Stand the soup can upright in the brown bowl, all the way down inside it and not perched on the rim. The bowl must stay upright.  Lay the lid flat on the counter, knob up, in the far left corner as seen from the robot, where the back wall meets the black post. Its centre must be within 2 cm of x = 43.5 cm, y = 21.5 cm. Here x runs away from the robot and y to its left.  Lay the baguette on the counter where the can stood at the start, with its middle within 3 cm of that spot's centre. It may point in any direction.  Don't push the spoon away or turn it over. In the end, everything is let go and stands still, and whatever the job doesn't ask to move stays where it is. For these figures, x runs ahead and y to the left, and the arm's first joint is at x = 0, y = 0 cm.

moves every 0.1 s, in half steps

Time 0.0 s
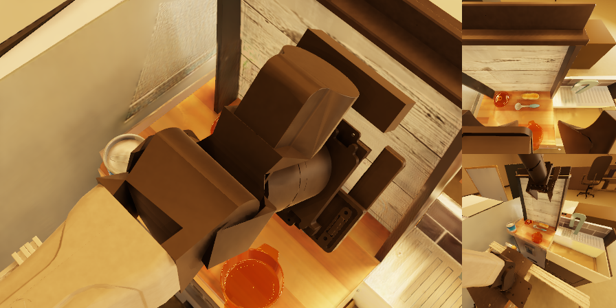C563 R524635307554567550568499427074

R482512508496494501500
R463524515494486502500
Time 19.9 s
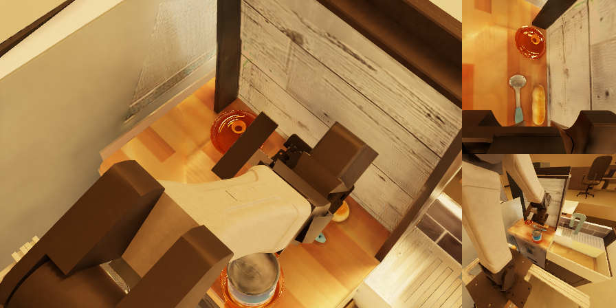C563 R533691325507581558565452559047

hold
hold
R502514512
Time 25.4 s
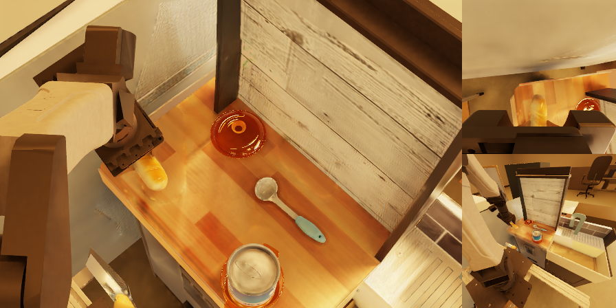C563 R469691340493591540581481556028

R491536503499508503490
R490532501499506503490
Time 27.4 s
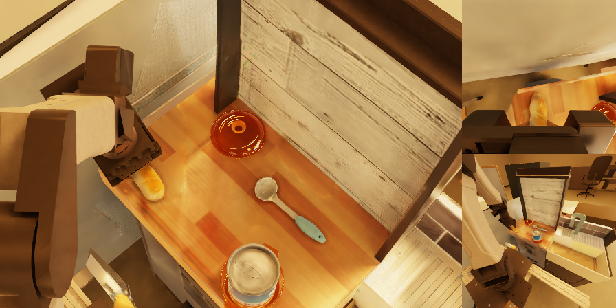C563 R468701341494592540583482554039

R501502496500500500513
hold
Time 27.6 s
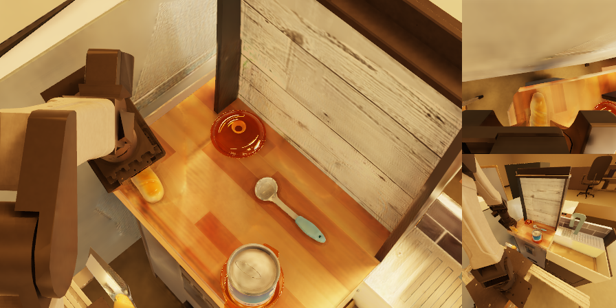C563 R468701340494592539583483554044

R499496504
R499496504
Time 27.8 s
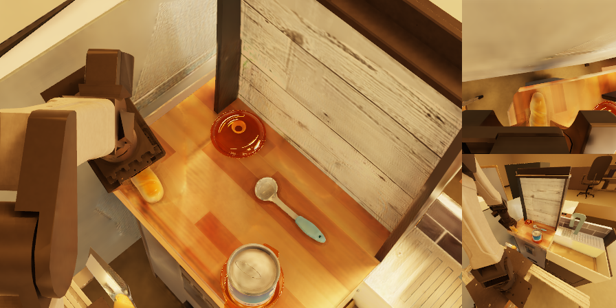C563 R468701340494592539583483554044

R499496504
R499476511506500500500
R500454519515500499500
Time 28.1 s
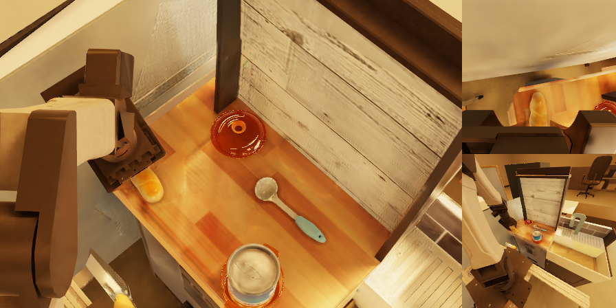C563 R468701340494592540583482554044

R502426512513500500500
R503400503513500500500
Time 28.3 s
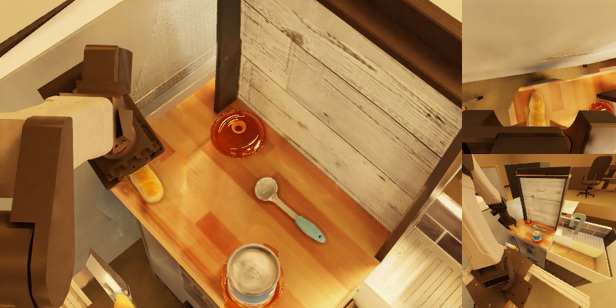C563 R468697340494591540583482553044

R516386486506500500500
R530380484504500501500
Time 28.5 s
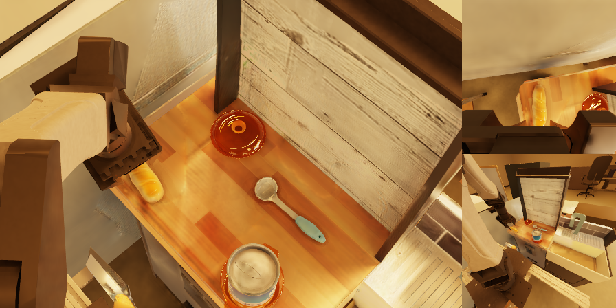C563 R468690335494593538583484554044

R535394492506498500500
R539408502508498499500
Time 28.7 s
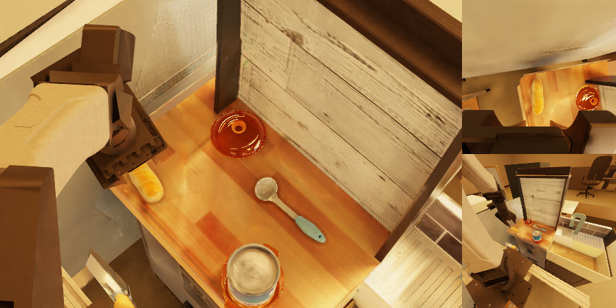C563 R471684333495593536583484553044

R524436509508496499500
R513456513509496501500
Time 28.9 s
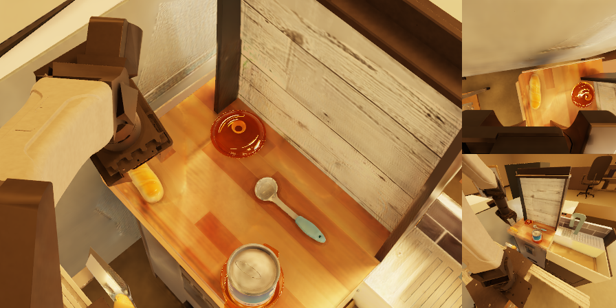C563 R472681332495593536583484553044

R508466516511496501500
R506468517509496501500
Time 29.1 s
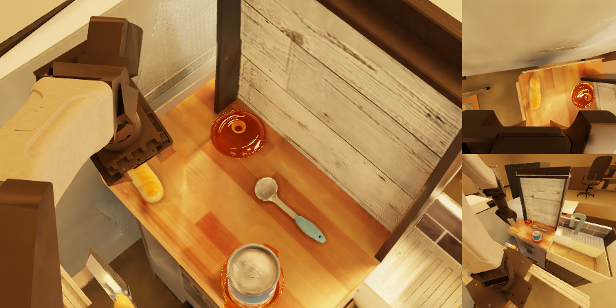C563 R472681332494593536583484554044

R508468516509498501500
R508468516509498501500
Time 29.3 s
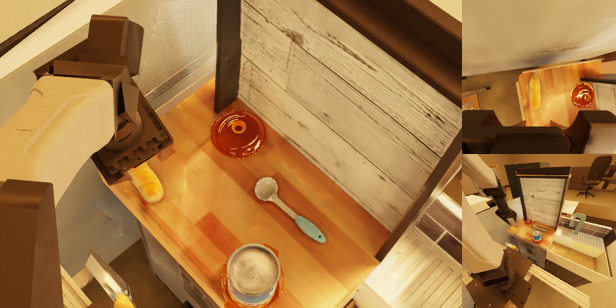C563 R473680333494593537583484554044

R505470515509498501500
R501478510506498500500
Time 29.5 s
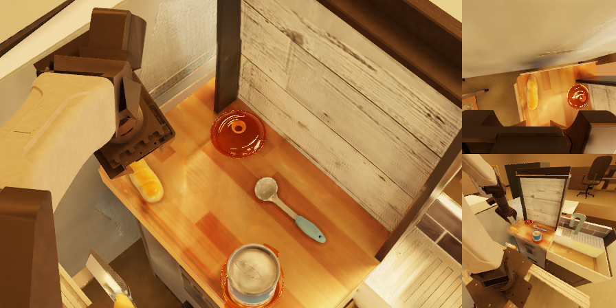C563 R473678334494592539583483554044

R499492504
hold
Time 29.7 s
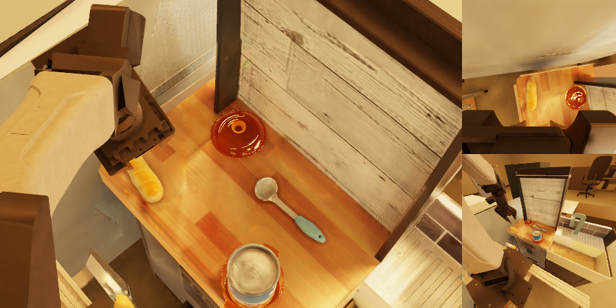C563 R473677335494591540582482554044

hold
hold
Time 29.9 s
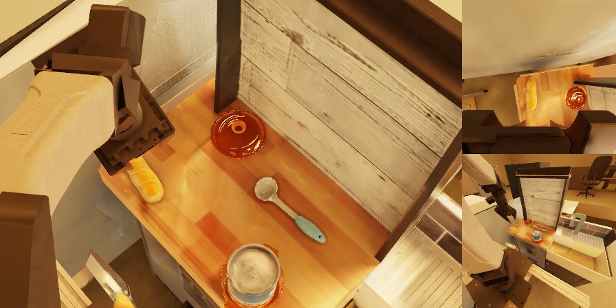C563 R473677335494591540582482554044

hold
hold
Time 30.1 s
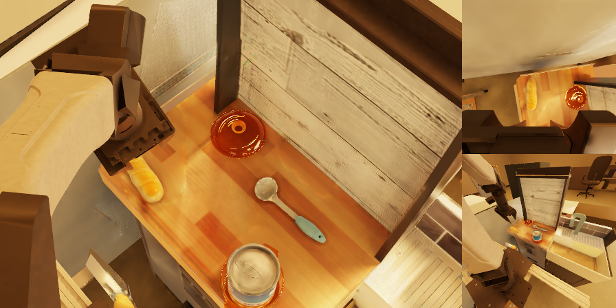C563 R473677335494591540582482554044

hold
hold
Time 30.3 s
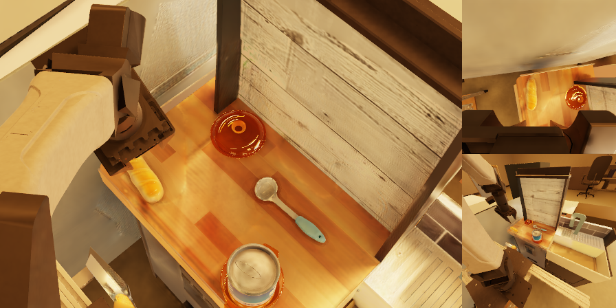C563 R473677335494591540582482554044

hold
hold
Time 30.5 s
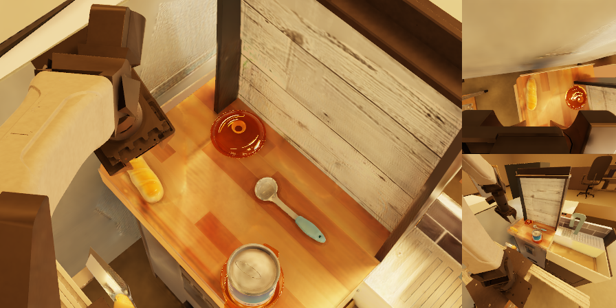C563 R473677335494591540582482554044

hold
hold
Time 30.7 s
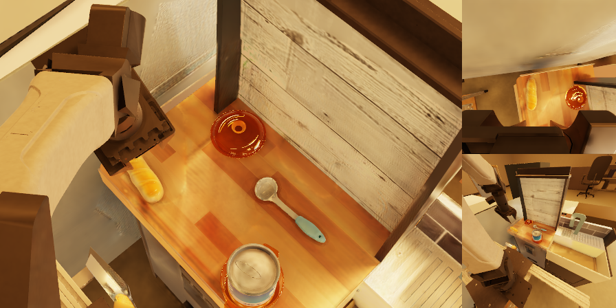C563 R473677335494591540582482554044

hold
hold
